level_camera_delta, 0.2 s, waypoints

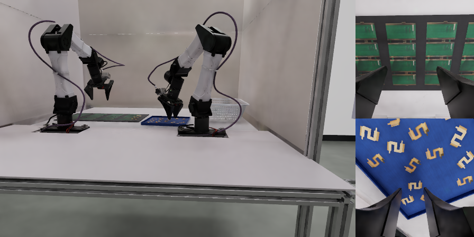R -32 186 1070, -32 92 25, 64 1 77, 39. L -463 107 1264, 5 86 51, 99 0 -10, 94. Camera 226, 0 18 98, 100 0 0

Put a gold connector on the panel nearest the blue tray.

R501507501501501500499 L500500500500500500501
